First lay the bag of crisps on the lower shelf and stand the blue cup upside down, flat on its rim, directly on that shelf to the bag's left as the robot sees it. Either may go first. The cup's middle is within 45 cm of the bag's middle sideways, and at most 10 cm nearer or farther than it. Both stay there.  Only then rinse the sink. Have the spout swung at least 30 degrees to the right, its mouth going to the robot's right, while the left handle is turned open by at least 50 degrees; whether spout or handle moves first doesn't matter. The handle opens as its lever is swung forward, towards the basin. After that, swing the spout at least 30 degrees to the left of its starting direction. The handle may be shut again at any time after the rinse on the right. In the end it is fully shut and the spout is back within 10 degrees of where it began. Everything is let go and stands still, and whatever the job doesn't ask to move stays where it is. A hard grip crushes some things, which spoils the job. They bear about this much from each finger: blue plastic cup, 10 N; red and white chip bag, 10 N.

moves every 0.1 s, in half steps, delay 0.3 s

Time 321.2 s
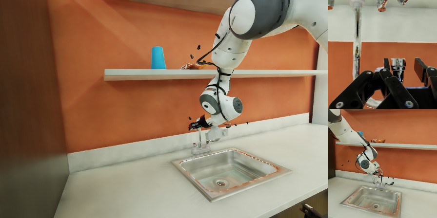C506 R539561490458547578412500452040e568455357

R559476491503488502500
R544474489503490502500
R547474492502490504500
R544474497500490503500
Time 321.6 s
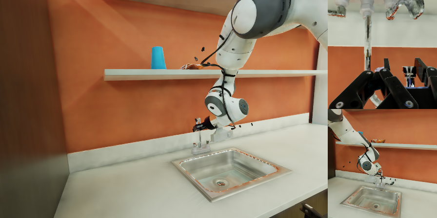C506 R544562489457547577413501451040e570454358

R544474499500492503500
R542476502500494503500
R532476508502494504500
R528476510502494504500
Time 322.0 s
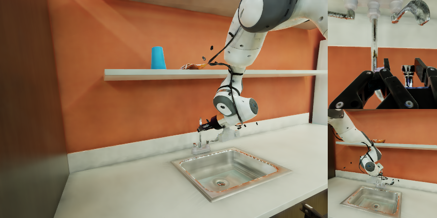C506 R551562486453547575415501447040e575451357

R526478513
R529480515
R529480515500496503500
R532480515
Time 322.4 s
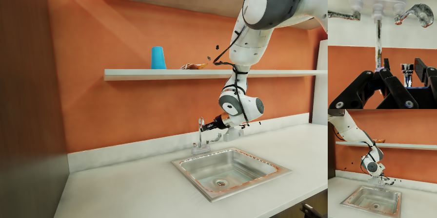C506 R555561485451547574417501444040e577450357

R528480517
R523480516
R516480515
R513480516
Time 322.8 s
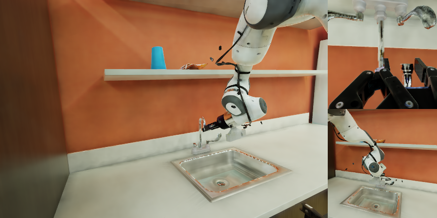C506 R557561484450547573418501443040e578450357

R512480517
R512480517
R510480516
R506482515
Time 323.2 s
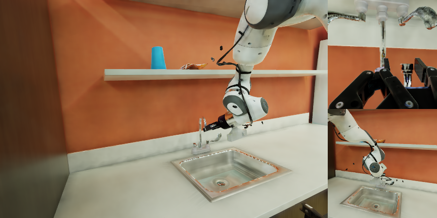C506 R558561484450547573418501443040e579450357

R502486514
R497494510
R495500506
R495504503
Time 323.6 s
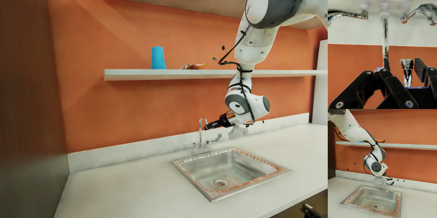C506 R560559485449546573418500443040e579449357

R494508501
R496512499
R497512498
R497512498
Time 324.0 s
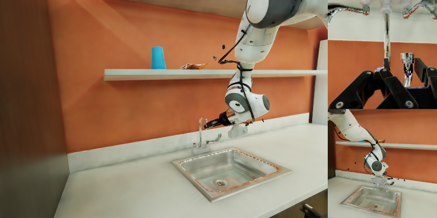C506 R560557487449545573418500443040e580449357

R497512498
R498510499
R500506500
hold
hold
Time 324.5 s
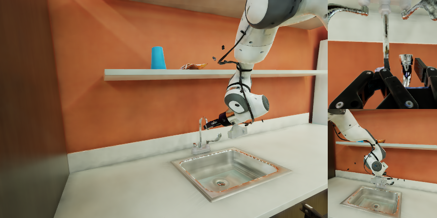C506 R560558486449545573418500443040e579449357

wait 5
R506496492
R511490483
R526478462
R536466439
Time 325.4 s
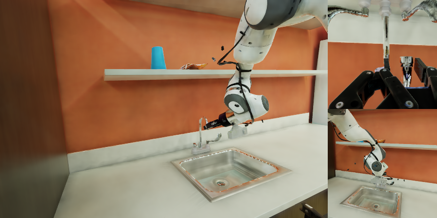C506 R560559487449546573418500443040e579450357

R537478425499498502460
R532492415498498499460
R510526423498498499463
R491554434497498498471
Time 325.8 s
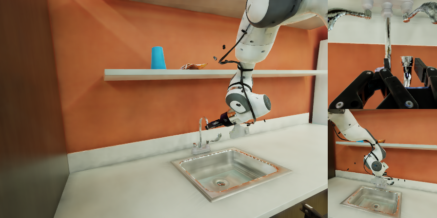C506 R563558485450547573417500444039e580448356

R479570450500498497479
R468580467500500497488
R465588483
R471574492
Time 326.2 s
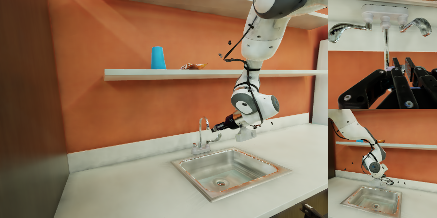C506 R566562476452550572417499445008e582446353

R470564515
R468554536504498498500e450554537
R460544547e447556534
R453540549
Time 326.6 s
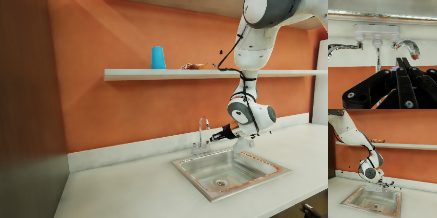C506 R561574472453552571416498445000e577450357

R438530527504494501500
R429520505503492502500
R423508494503490502500
R417500492502490504500
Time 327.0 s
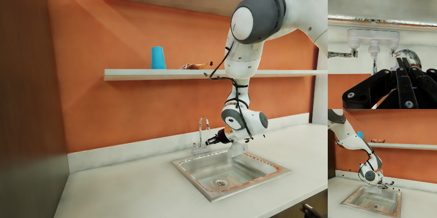C506 R555581477452552571417500444000e571456361

R415498501502490504500
R417498511502490504500e468520498
R439502513502494501500e473520499
R447504519502494501500
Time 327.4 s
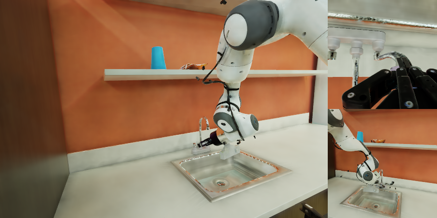C506 R546583477449552569420500440000e566459361

R457506525
R462504528500496500500
R470504525
R474504523500496500500
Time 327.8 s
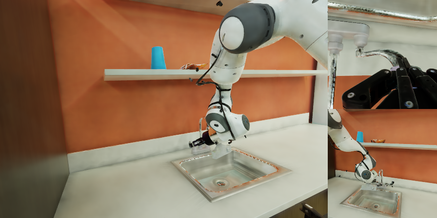C506 R534582478445551566423500436000e562462360

R478506518
R481506518500494500500
R482506516
R484506513
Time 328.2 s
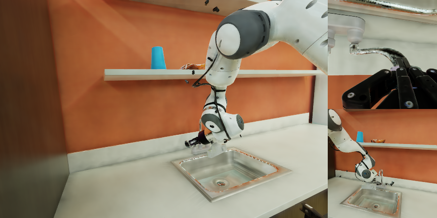C506 R530582481444550566424500435000e560464361

R486506514
R484506513497496500500
R490506510
R492506507
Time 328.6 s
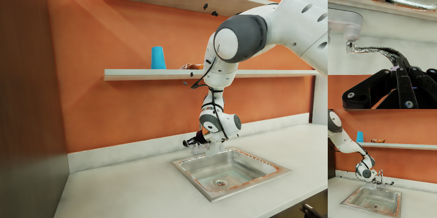C506 R527582483443550566425501434000e559466362

R495506503
R495504503
R495504503
R495504503
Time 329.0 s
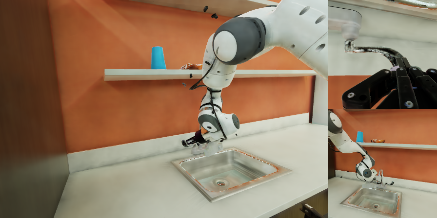C506 R526582484443551565425500434000e559467362

R495504503
R495502503
R495500503
R495498503
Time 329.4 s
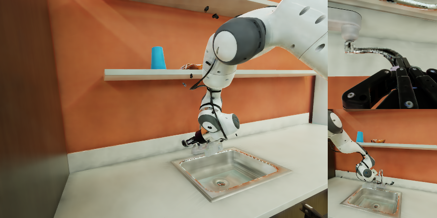C506 R526582484443551564425500434000e559467362

R495498503
R495498503
R495496503
R500492497
R505486491
R520474475502498501540
R537460457502498501540
R556444437502498501540
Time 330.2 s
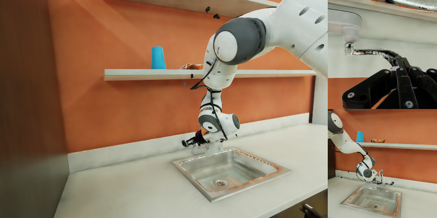C506 R527583484443551564425500433000e560467363

R572430417502498501540
R575422403503498502540
R571420395502498504540
R555434403502496504540
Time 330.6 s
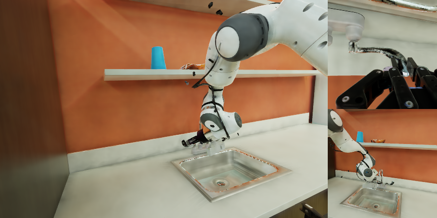C506 R530581482443552564425500433022e562464362

R541446413502496504540
R524464432502496504533
R514478444503496502525
R508488455503496502517
